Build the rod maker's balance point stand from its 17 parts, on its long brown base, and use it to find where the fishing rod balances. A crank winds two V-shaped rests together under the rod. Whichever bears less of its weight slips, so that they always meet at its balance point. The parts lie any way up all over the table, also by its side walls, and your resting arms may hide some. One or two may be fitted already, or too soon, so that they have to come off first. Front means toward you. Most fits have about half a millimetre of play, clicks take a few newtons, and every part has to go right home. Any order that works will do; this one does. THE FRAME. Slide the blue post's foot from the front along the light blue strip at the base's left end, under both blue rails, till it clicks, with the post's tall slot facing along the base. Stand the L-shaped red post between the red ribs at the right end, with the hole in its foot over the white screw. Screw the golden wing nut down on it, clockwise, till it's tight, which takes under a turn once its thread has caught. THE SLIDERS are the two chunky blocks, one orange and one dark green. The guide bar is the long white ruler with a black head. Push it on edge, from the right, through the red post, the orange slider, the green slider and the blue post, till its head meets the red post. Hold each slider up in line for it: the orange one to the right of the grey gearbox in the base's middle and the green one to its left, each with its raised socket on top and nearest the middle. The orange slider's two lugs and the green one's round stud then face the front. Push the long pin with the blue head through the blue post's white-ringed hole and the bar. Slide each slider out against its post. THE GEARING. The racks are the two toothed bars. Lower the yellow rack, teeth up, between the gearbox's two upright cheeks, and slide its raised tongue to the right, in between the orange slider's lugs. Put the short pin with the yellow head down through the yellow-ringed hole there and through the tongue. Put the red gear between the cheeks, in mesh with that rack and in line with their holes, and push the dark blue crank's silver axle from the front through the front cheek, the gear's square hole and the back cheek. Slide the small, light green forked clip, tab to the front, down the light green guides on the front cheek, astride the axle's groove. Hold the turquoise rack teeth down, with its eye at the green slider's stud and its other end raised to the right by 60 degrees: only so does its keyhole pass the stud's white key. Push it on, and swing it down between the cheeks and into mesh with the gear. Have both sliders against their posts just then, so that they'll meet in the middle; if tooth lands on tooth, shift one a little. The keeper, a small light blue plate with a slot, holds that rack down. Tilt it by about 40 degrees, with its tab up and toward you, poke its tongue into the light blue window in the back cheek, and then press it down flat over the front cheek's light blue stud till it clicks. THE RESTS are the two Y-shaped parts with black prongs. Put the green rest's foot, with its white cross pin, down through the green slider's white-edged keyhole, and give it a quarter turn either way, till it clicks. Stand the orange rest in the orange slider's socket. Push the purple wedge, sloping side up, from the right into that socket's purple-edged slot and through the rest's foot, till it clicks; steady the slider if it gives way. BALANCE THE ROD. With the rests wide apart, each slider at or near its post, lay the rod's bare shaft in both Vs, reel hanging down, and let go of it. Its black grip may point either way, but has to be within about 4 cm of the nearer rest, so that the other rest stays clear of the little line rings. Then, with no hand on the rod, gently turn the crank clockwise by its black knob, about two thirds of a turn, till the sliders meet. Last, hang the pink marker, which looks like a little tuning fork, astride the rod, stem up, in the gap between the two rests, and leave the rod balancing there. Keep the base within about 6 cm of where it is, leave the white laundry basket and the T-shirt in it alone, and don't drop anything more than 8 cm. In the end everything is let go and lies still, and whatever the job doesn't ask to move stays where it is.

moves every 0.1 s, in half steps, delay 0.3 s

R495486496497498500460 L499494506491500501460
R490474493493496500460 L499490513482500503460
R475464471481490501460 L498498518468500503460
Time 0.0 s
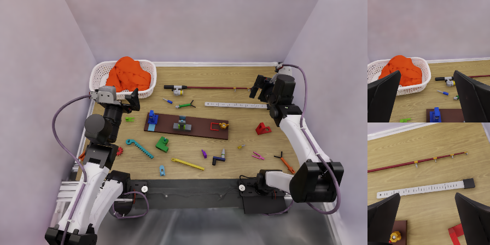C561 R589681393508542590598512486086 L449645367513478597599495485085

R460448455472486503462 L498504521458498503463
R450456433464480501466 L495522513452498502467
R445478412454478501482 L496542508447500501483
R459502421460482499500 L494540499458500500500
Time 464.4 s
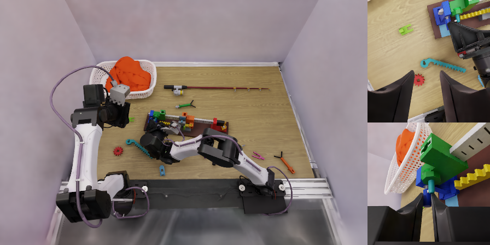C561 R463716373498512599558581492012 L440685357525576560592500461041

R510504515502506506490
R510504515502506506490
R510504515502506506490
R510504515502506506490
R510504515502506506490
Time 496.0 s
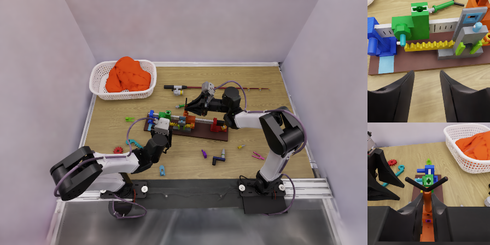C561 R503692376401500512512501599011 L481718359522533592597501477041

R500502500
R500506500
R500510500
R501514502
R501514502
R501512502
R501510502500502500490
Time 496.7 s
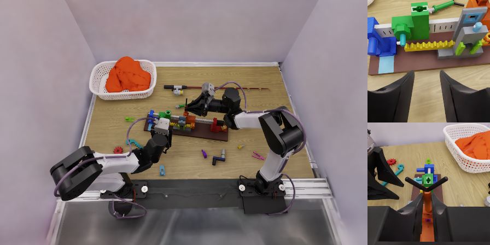C561 R503693376401500513513501599011 L481718359522533592597501477041

R501510502
R502514499497502500490
R502518499493502497490
R502524499492502496490
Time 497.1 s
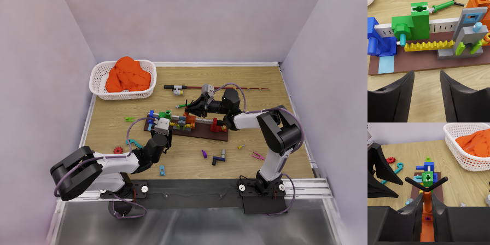C561 R503695376401499513513500599011 L481718359522533592597501477041

R502528499488502494490
R502528499488502494490
R502528499488502494490
R502528499488502494490
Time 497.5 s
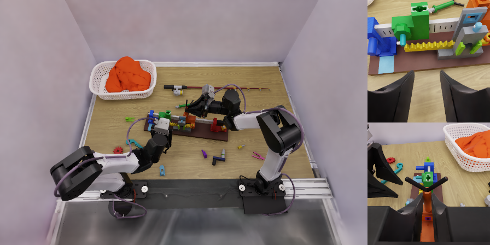C561 R503695376401499513513499599011 L481718359522533592597501477041

R502528499488502494490
R502528499488502494490
R502528499489502495490
R502528499489502495490
R502526499489500495490
R502526499489500495490
R502526499491500494490
R502526499491502494490
R502526499491502494490
R502526499491500494490
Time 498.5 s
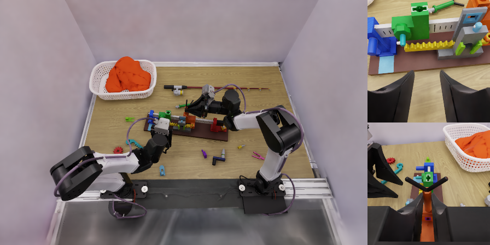C561 R503695376401499513513499599011 L481718359522533592597501477041

R502526499491500494490
R500518497494500495490
R498510497497500495490
R492510496
R488508496
R482508498
R477508499
R474506499
R474508499
R479508498
R483508497
R488508496
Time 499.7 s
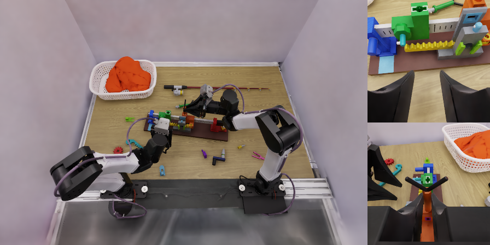C561 R501695376401499514514499599011 L481718359522533592597501477041

R490508497
R490508497
R492508496
R495508496
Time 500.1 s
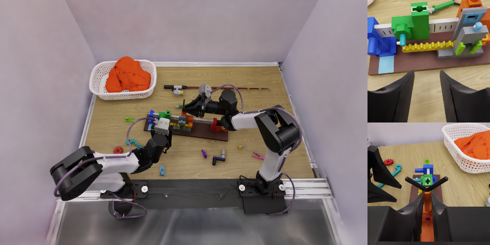C561 R500695376401499514514499599011 L481718359522533592597501477041

R497508495
R497506495
R497506495
R497506495
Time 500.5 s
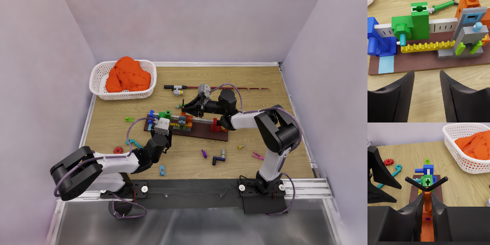C561 R499695376401500514514499599011 L481718359522533592597501477041

R498506497
R498504497
R498506497
R498504497
R498504497
R497506495
R498504497
R499502498500498500518
R500500500500500500518
R500500500500500500516
R500474500507498507500
R499448498516498513500
R499442498519496513500
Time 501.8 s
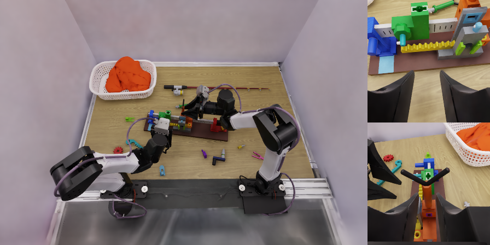C561 R499702376401507515515507599028 L481718359522534592597501477041

R513436498519496513500
R528432497519496513500
R548424498518498512500
R564424501515498511500
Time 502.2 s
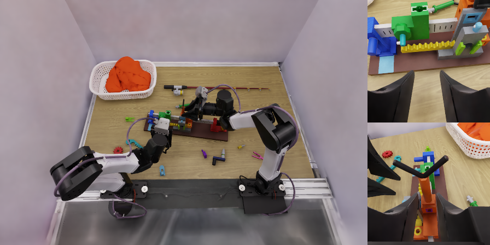C561 R499702376401507515516507598028 L481718359522534592597501477041

R571412506500500507500
R566406502485500503500
R536406492467500499500
R507406485457500499500
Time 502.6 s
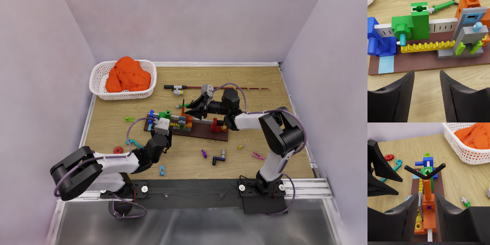C561 R507694377401503517517503599028 L481718359522534592597501477041

R483416480449504494500
R473434473443506492500
R464448459439510490500
R461452456439514487500
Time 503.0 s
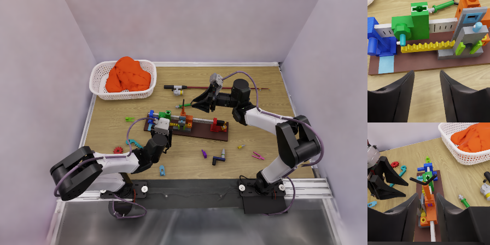C561 R510680376402507518519517597028 L481718359522534592597501477041

R465456451442518485500
R467456450444520483500
R472462444447522481500
R476466439449524480500
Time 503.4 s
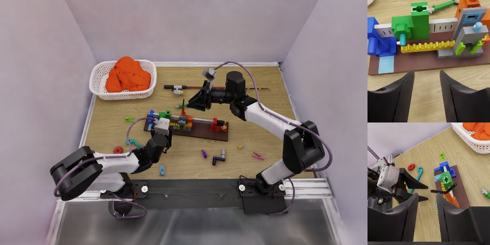C561 R503675369403519517524543587028 L481718359522534592597501477041

R481474432452526478500
R486476429455526475500
R494482426460528472500
R497484424462530471500
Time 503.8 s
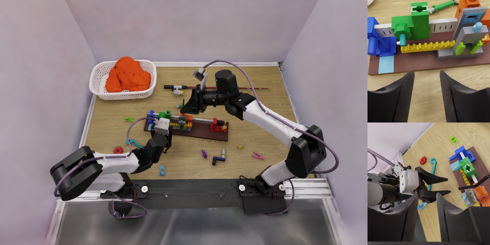C561 R498673358408536517537559572028 L481718359522534592597501477041

R508494421468532469500
R515498421471534466500
R517494451481528477500
R523494457488530477500
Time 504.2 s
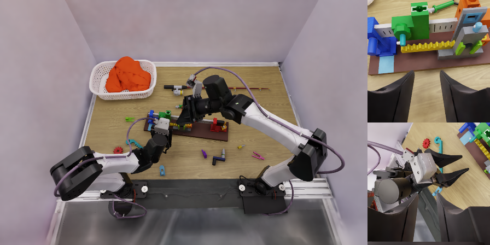C561 R496674346417553516552564557028 L481718359522534592597501477041

R527500456491532474500
R523494459496528481500
R528494453500528480500
R537500462505532477500
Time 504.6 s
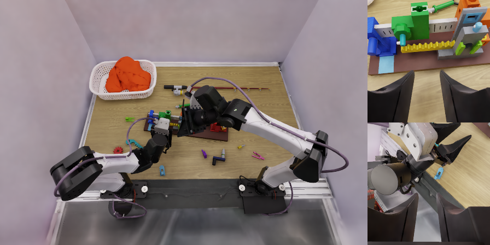C561 R498678334430570517568558544028 L481718359522534592597501477041

R534498468508528480500
R540508469514528478500
R547516474518532477500
R542512483519528482500
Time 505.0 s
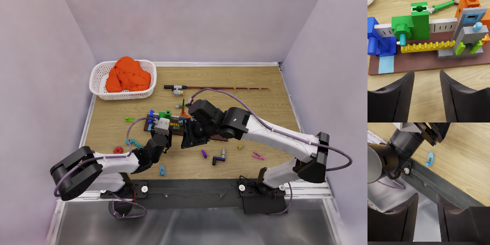C561 R503683322446581522582544537028 L481718359522534592597501477041

R550526484526528481500
R557540494534528478500
R544532500530524484500
R543534509536522489500
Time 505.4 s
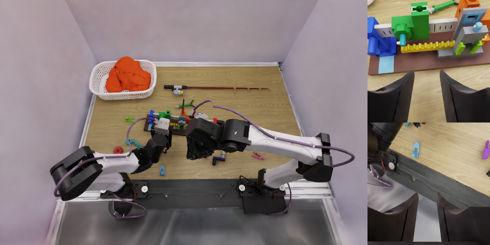C561 R509686316458585531589531534028 L481718359522534592597501477041

R541538520544522493500
R546556524554518496500
R535560529558514503500
R514534537547514511500
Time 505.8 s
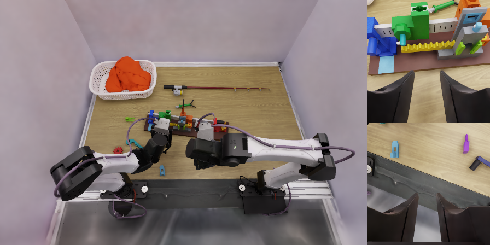C561 R518695313472584546593514533028 L481718359522534592597501477041

R500528544543512519500
R492530550541508523500
R498548548541506523500
R496544550537504521500
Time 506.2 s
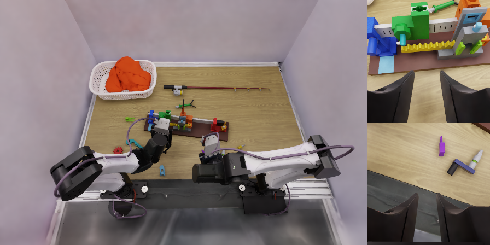C561 R526706314478575562594499534028 L481718359522534592597501477041

R483528549531502522500
R478512548526502523500
R476504546522504521500
R480500544518506519500
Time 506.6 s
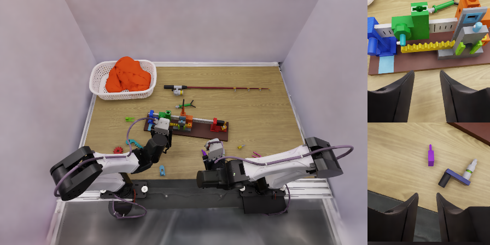C561 R531718319476565572594495535028 L481718359522534592597501477041

R482494537516506516500
R486492532515506514500
R489492533514506512500
R492494533513506511500
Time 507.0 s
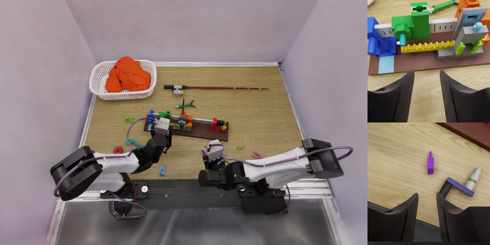C561 R530722322473560575593497536028 L481718359522534592597501477041

R494496536513506511500
R493494535513506511500
R492492530511506512500
R489486525508506511500
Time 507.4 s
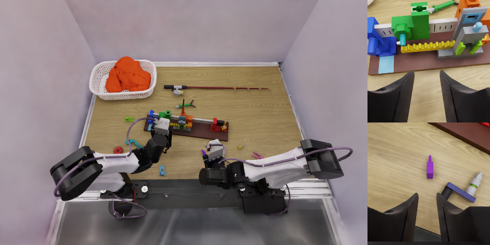C561 R530723324472558576593497537028 L481718359522534592597501477041

R488484521508506511500
R491484519507506510500
R493486517507506510500
R494486516507508510500
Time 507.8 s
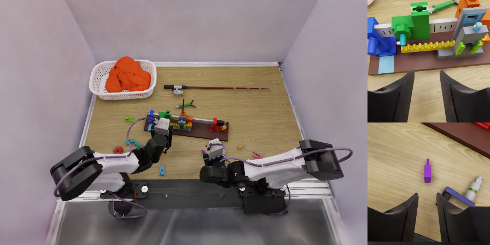C561 R530724326471557577593497537028 L481718359522534592597501477041

R496488515506508508500
R497490510505506507500
R497492507503504505500
R498496504
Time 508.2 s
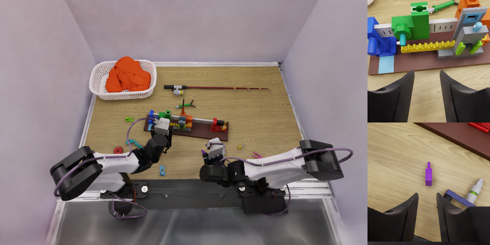C561 R529723327471555578593499536028 L481718359522534592597501477041

hold
hold
hold
hold
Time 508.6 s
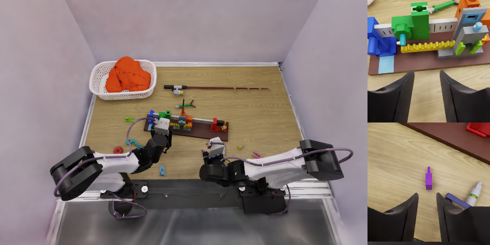C561 R528722328471553580594500534028 L481718359522534592597501477041

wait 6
R499510506
R499520513
R494528519
R488530518499494498500
R482526513497492500500
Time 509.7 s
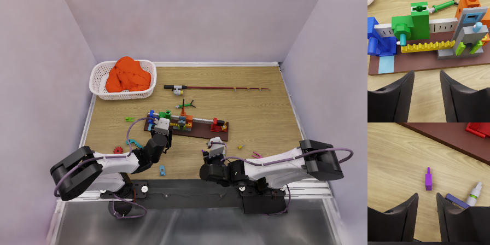C561 R529723329471552580594501533028 L481718359522534592597501477041

R479520508497490502500
R475516503497490502500
R477518502497490502500
R478516501496490501500
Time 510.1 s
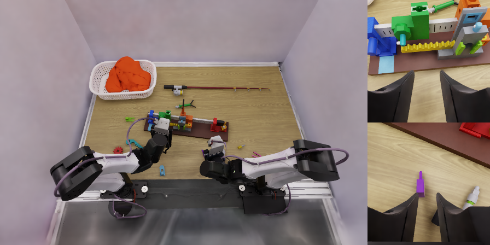C561 R530727333474552582595499531028 L481718359522534592597501477041

R481516501496492501500
R481516501496492501500
R483514497496492501500
R485512496496490501500
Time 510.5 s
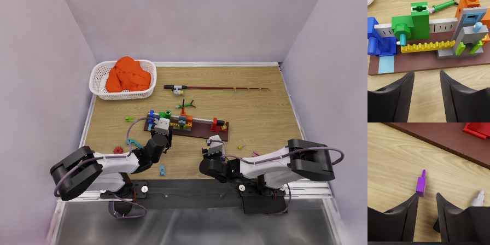C561 R529729335473551582595500531028 L481718359522534592597501477041

R485508493496490501500
R485506493496492501500
R487506492496492501500
R487506492496492498500
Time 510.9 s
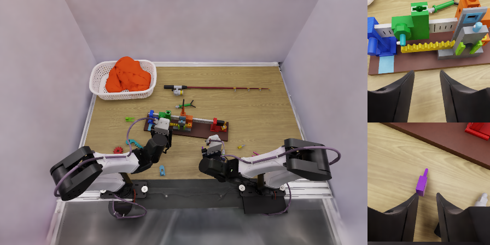C561 R528730335473551581595500532028 L481718359522534592597501477041

R490506493497494500500
R492504496
R493500497
R496498498
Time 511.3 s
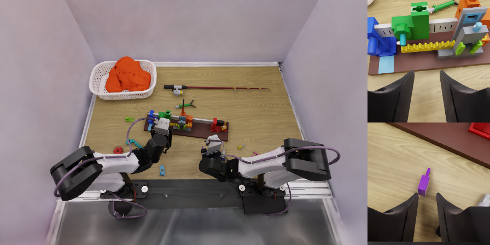C561 R528731335471552580594500534028 L481718359522534592597501477041

hold
hold
hold
R500498500500500500472
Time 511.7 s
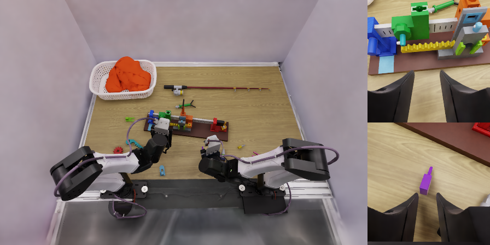C561 R527731335470553580594500535028 L481718359522534592597501477041

R498498501500500500472
R498498501500500500482
hold
hold
hold
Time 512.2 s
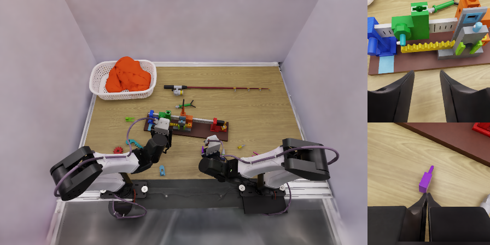C561 R527731335470553580594500535000 L481718359522534592597501477041

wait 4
R500498500500500500528
R500498500500500500528
R500498500500500500524
hold
hold
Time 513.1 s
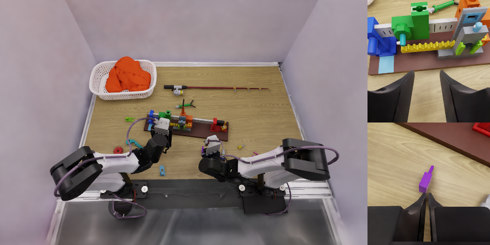C561 R527731335470553580594500535026 L481718359522534592597501477041

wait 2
R504490492
R506480484
R509466474
R513460466
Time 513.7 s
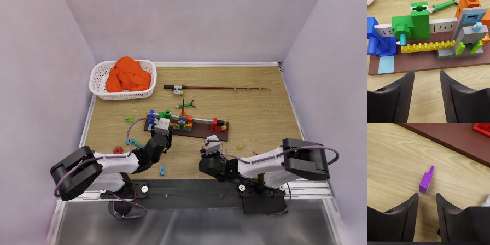C561 R527731335471553580594500535027 L481718359522534592597501477041

R520462469
R528468477502506496500
R529482489503508493500
R526494499505508494500
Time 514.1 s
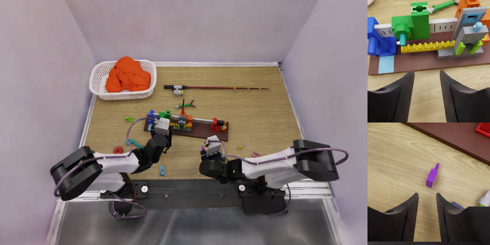C561 R526724330466553578592503538027 L481718359522534592597501477041

R520502503505508494500
R515502504505506497500
R510500503506506498500
R508498504506506498500
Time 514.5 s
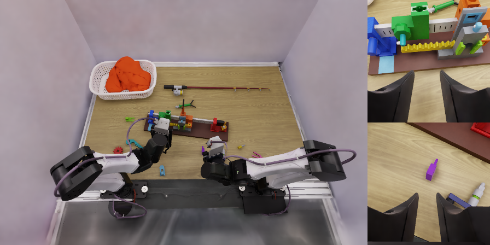C561 R528722328468555577593502537027 L481718359522534592597501477041

R505498504506504501500
R505500504
R502500503
hold
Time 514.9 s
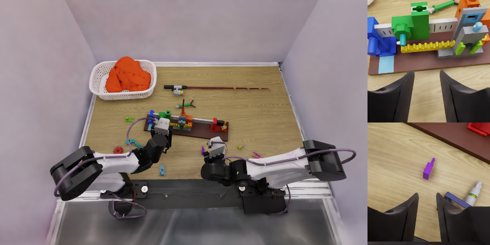C561 R529722328470554579593501536027 L481718359522534592597501477041

hold
hold
hold
hold
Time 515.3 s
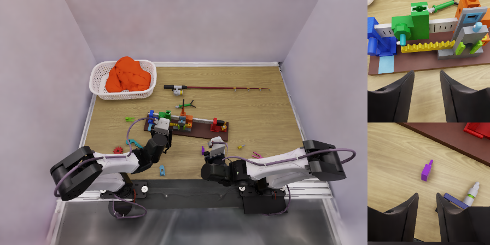C561 R529722329470553580594500535027 L481718359522534592597501477041

hold
R500504497
R502504499
hold
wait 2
